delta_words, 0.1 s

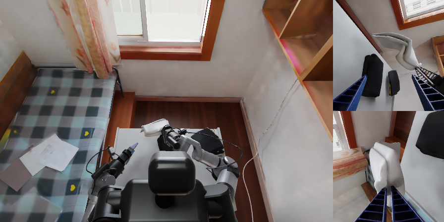R -22 1092 586, -32 64 70, 14 76 -63, 9. L -194 1133 489, 44 32 84, 36 -92 16, 88. Camera 1355, 0 83 56, 100 -1 0

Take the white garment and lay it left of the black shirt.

R left 47 down 4 near 1 tipaway 2 cw 3 close 9 L right 3 up 16 away 24 tipnear 2 ccw 4 tipright 10
